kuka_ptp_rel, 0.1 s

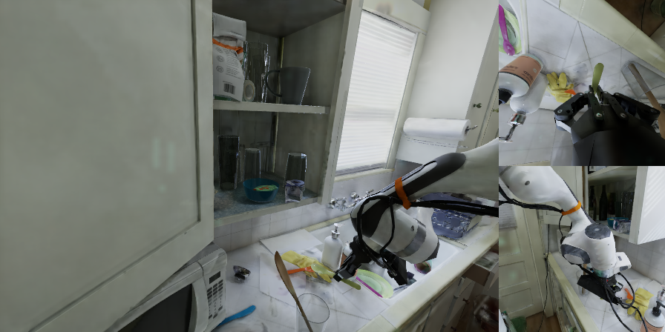R joints -11 -7 -2 -156 59 166 -75, 443 -126 311, 41 11 -90, -11 99 7, 15. Camera 298 494 825, 65 -71 -27, -73 -68 5

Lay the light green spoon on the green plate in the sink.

PTP_REL {A1 -1.94, A2 -2.18, A3 0.06, A4 -1.59, A5 -2.56, A6 -0.55, A7 1.86}
GRIP(0.0)
